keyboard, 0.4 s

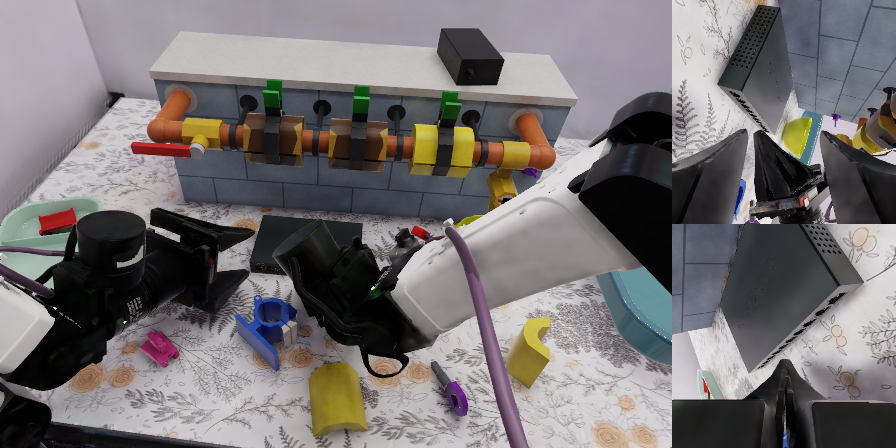R -18 484 403, -9 55 83, 41 78 -47, 0. L -111 444 402, 40 35 85, 15 -94 32, 61. Camera 519, 3 69 72, 100 -4 0

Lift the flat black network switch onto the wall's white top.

R> d4 f7 w39 i3 e6 L> a1 r1 w1
